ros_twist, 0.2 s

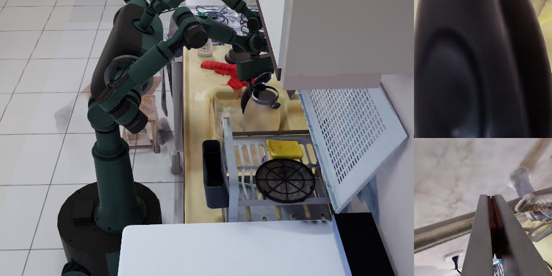R 833 -56 287, 77 46 -45, -39 -23 -89, 0. L 673 43 60, 7 -24 -97, 93 36 -2, 52. Base. Head 20 49. Camera 368 -1680 1270, 4 76 -64, 100 -6 0

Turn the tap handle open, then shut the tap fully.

right_twist: {linear: {x: 0.009, y: 0.001, z: -0.003}, angular: {x: 0.00, y: 0.00, z: 0.00}}
right_gripper: {position: 0.000}
left_twist: {linear: {x: 0.000, y: 0.001, z: -0.002}, angular: {x: 0.00, y: 0.00, z: 0.00}}
left_gripper: {position: 0.011}
cmd_vel: {linear: {x: 0.000, y: 0.000}, angular: {z: 0.00}}
head: {pan: 0.00, tilt: 0.00}
